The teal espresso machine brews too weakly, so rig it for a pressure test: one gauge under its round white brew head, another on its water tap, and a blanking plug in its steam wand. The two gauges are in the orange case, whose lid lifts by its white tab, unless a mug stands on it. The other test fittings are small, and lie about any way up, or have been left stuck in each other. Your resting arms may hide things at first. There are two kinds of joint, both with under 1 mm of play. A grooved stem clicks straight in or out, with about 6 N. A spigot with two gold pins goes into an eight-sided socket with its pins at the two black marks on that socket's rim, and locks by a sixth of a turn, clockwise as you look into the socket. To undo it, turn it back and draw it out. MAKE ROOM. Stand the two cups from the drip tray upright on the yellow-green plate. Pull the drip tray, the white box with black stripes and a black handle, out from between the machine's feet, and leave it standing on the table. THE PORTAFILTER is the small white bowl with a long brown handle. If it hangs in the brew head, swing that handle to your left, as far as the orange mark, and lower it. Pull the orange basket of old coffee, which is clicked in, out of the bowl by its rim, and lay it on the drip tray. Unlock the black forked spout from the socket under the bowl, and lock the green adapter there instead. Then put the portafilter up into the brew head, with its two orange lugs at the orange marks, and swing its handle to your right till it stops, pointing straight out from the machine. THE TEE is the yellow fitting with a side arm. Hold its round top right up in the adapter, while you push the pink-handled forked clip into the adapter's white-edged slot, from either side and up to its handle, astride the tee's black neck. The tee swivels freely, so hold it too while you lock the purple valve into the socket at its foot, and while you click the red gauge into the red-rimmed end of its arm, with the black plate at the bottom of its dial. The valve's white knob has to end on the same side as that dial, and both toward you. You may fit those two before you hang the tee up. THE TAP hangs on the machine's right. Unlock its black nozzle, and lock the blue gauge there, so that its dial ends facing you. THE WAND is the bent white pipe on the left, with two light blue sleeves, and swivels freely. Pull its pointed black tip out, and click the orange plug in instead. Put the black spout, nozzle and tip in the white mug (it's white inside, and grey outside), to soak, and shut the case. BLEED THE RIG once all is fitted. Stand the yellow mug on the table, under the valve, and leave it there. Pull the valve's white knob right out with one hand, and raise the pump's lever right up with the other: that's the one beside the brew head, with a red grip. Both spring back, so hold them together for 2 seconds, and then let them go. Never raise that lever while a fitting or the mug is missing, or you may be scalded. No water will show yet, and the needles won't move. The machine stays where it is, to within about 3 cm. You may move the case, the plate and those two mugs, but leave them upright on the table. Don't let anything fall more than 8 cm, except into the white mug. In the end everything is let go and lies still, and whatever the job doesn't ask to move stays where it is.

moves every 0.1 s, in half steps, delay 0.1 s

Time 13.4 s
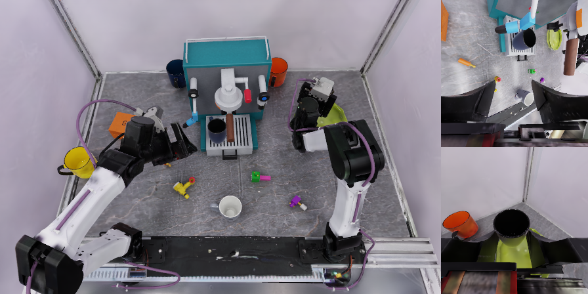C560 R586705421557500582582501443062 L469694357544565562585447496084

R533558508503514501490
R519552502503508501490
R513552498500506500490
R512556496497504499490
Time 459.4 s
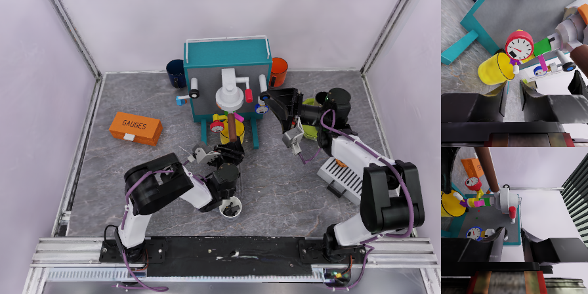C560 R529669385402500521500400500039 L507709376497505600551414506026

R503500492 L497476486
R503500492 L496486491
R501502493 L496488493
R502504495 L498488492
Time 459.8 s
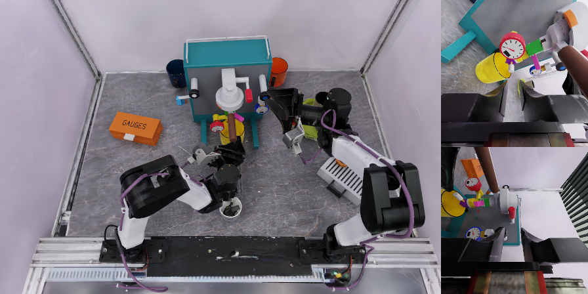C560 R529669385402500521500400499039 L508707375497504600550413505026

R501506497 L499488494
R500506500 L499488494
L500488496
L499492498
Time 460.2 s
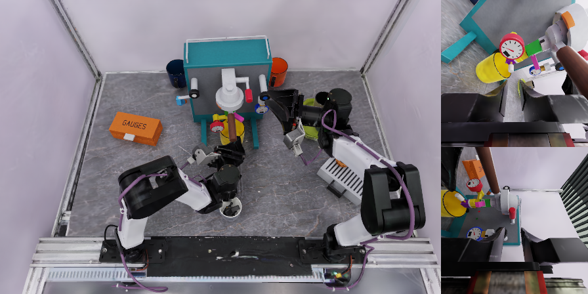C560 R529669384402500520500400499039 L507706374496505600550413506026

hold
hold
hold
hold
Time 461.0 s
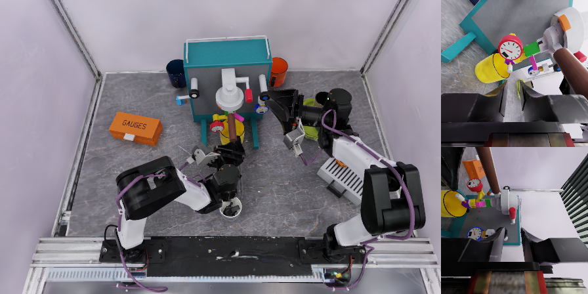C560 R529669384402500520500400500039 L507705374496505600549413506026

hold
hold
hold
hold
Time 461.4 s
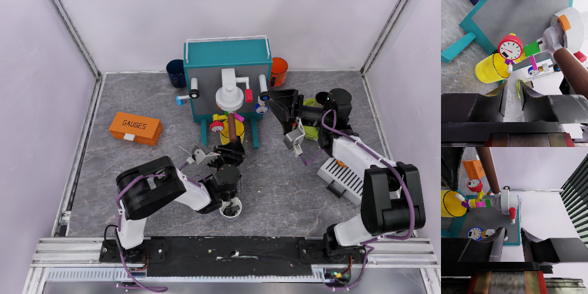C560 R529669384402500520500400500039 L507705374496505600549413506026

hold
hold
hold
hold
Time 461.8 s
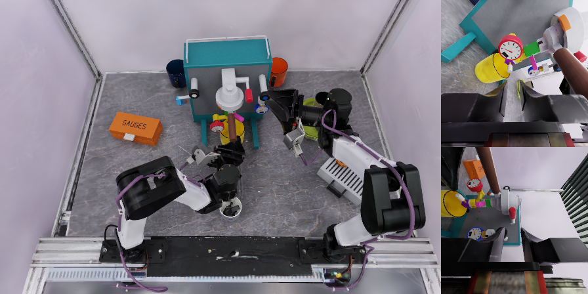C560 R529669384402500520500400500039 L507705374496505600549413506026

done
